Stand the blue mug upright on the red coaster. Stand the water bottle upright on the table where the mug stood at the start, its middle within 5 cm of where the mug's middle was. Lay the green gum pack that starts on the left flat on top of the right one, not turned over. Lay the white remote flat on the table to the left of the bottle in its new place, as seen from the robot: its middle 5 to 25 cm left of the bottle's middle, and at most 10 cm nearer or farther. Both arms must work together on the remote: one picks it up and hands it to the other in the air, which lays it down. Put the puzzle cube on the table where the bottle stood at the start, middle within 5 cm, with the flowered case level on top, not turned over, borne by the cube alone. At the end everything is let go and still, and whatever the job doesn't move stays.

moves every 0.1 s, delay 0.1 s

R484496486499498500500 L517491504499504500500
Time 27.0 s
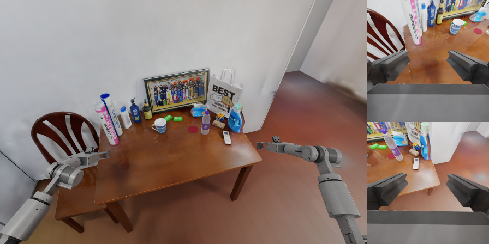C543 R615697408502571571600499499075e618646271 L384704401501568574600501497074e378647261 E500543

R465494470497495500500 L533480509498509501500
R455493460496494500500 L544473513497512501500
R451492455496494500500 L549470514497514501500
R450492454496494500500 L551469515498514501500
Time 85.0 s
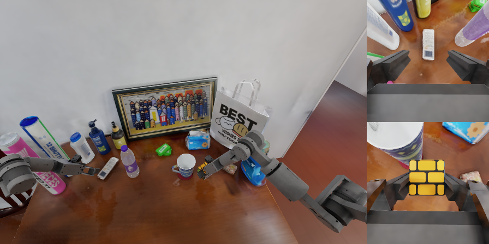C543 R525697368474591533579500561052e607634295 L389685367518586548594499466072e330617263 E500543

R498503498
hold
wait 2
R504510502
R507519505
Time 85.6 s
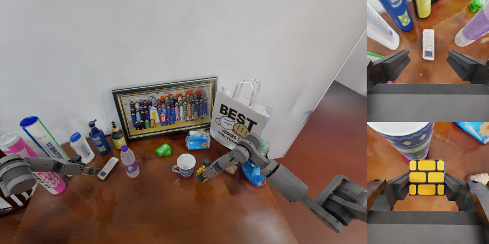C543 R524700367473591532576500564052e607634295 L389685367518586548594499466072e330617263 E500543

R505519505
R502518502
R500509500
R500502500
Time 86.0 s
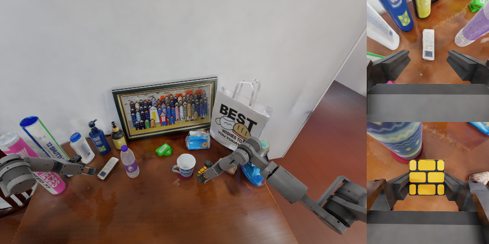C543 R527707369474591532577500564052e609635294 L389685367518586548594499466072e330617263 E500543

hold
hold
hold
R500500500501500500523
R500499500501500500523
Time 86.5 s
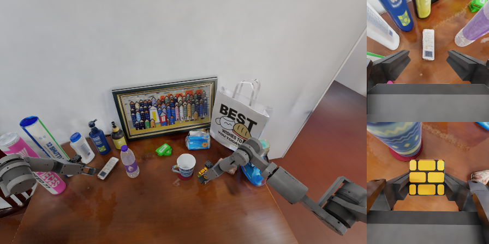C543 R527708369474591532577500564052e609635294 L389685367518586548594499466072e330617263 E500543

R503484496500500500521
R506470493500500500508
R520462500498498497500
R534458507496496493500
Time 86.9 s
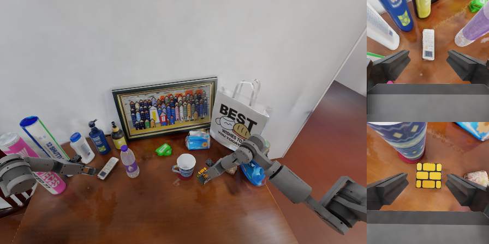C543 R529700366474592531576500565073e611634296 L390685367518586548594499466072e330617263 E500543

R545470519495493489500
R553484527494491486500
R556494531494492485500
R553500532495491485500
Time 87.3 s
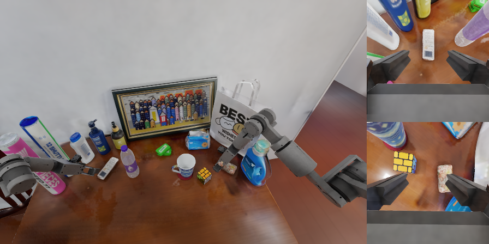C543 R549689375487597521567493574073e615625310 L389685367518586548594499466072e330617263 E500543

R537513524497494489500
R520524515499497494500
R508517506499498497500
R502504501
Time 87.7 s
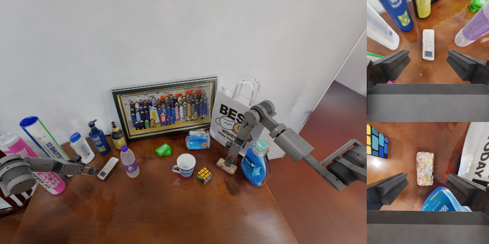C543 R563694384500599515560488579073e615619318 L390685367518586548594499466072e330617263 E500543

hold
hold
hold
R499512500
R499524499501501500500
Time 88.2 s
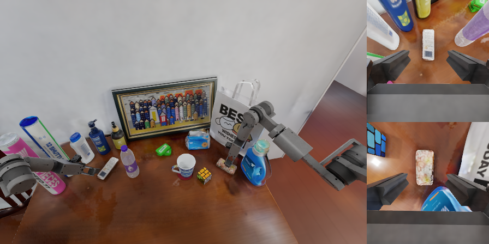C543 R563696384500599515560488579073e615619318 L389685367518586548594499466072e330617263 E500543

R499528499
R499530499
R499526501
R499522501
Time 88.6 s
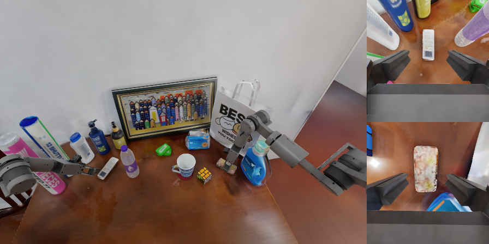C543 R562707384500599516560487579073e613622315 L389685367518586548594499466072e330617263 E500543

R500511500
R500503500
hold
hold
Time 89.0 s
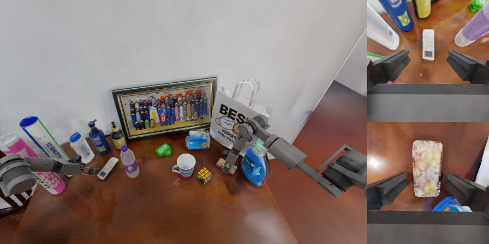C543 R562711384500599516560488579073e612622314 L389685367518586548594499466072e330617263 E500543

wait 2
R500501500500501500460
R500503500500501500460
R500502500500500500460
R501502500500500500460
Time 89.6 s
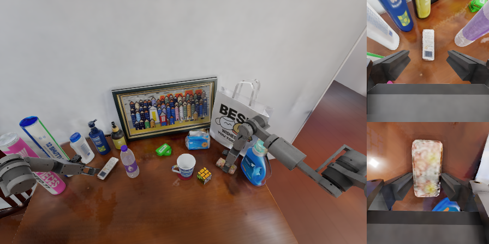C543 R562711384500599516560487579055e612622314 L389685367518586548594499466072e330617263 E500543

R501499499500500500460
R500500499500500500460
R499482499500498500490
R499464499500496500490
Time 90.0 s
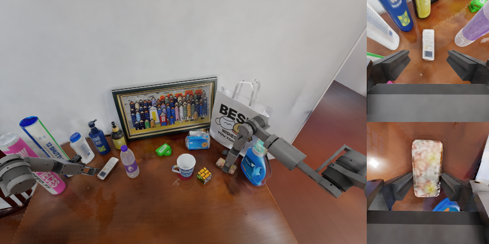C543 R562710384500599516560487579055e613622315 L389685367518586548594499466072e330617263 E500543

R492460494500482500490
R485461488500467500490
R484468487500464500490
R484475487500465500490
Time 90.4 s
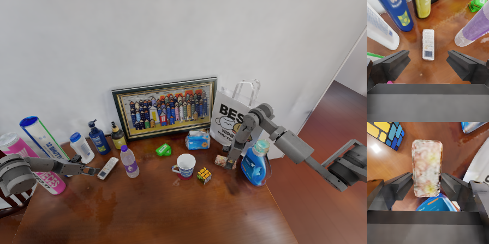C543 R557694380495599515528487595055e617619318 L389685367518586548594499466072e330617263 E500543

R484481486500465500490
R484484486500465500490
R483492486500465500490
R483499487500464500490e495498503
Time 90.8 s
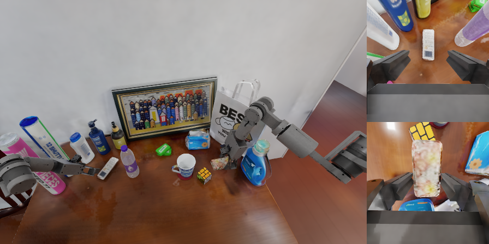C543 R550686374488599510472487595055e619615322 L389685367518586548594499466072e330617263 E500543

R486506488499471500490e493501500
R489511490499477500490
R494506496500488501490
R499501499
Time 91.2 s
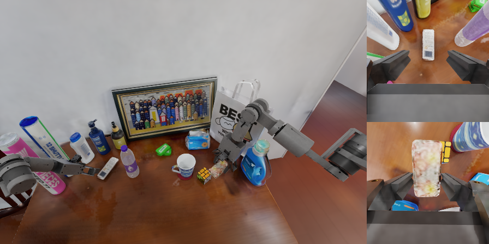C543 R546688369485599504436488576055e618615323 L389685367518586548594499466072e330617263 E500543

hold
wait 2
R486504501
R472508501
R466512501
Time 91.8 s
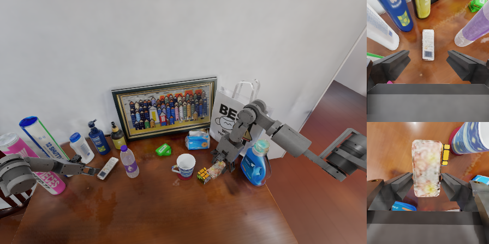C543 R542690369485599503436487576055e615615323 L390685367518586548594499466072e330617263 E500543

R466516502
R476520501
R486521500e481507491
R494512500e488506493
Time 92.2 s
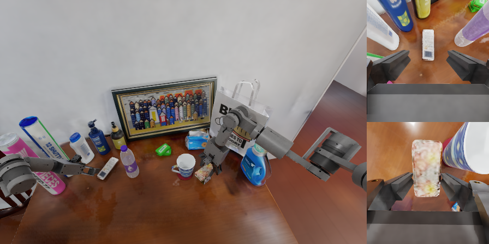C543 R529697370484599504436487575055e604615323 L389685366518586548594499466072e330617263 E500543

R499504499
hold
hold
hold
R500500500500500500520
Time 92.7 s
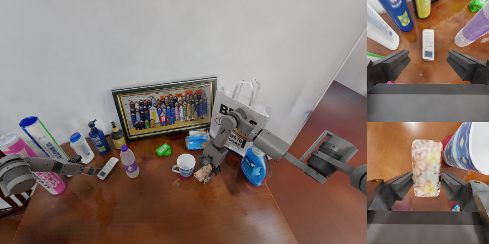C543 R529698371485599504436487576055e601616321 L390685367518586548594499466072e330617263 E500543

R500499500500500500520
R500499500500500500518
R500499500500500500508
R501486499
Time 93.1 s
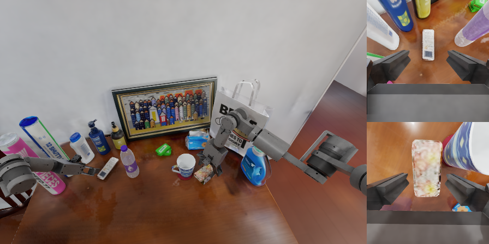C543 R529698371485599504436487576072e602616322 L390685367518586548594499466072e330617263 E500543

R503472499
R505457500
R505446500e498491508
R504453500e495493506
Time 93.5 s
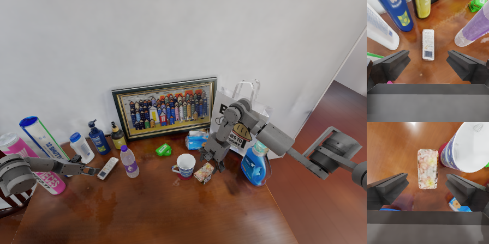C543 R530684370485599503436487576073e603613324 L390685367518586548594499466072e330617263 E500543

R504464500
R502481501
R501496500
hold
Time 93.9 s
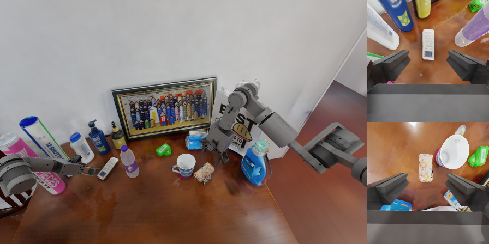C543 R531671370484599504436487575073e602610326 L390685367518586548594499466072e330617263 E500543

hold
hold
hold
hold
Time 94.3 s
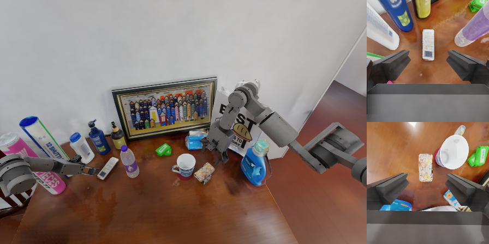C543 R531671370484599504436487575073e602610326 L390685367518586548594499466072e330617263 E500543

hold
hold
hold
hold
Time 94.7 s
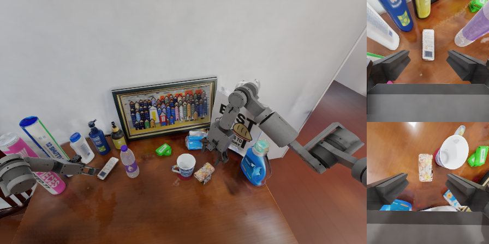C543 R531671370484599504436487575073e602610326 L390685367518586548594499466072e330617263 E500543

hold
hold
hold
hold
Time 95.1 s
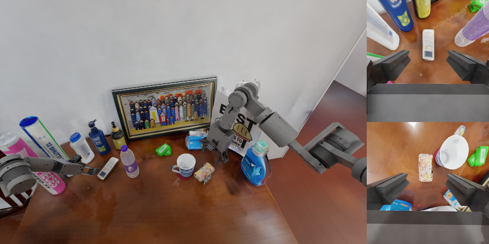C543 R531671370484599504436487575073e602610326 L390685367518586548594499466072e330617263 E500543

done
